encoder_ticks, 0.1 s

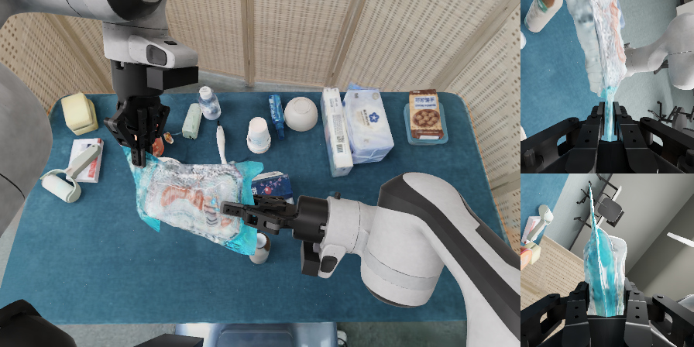R joints 5 -18 6 -157 103 99 53, 370 57 360, 9 100 -1, -54 6 84, 34. L joints -14 13 11 -88 0 58 61, 434 221 392, -68 6 -73, -69 28 67, 10. Camera 234 -2 865, 37 3 -93, 10 -100 0
2102,1839,2120,263,3222,3179,2645,34,1891,2195,2176,1051,2042,2703,2738,10

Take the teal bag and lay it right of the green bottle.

2106,1834,2121,262,3223,3186,2650,0,1891,2197,2174,1052,2039,2698,2735,50
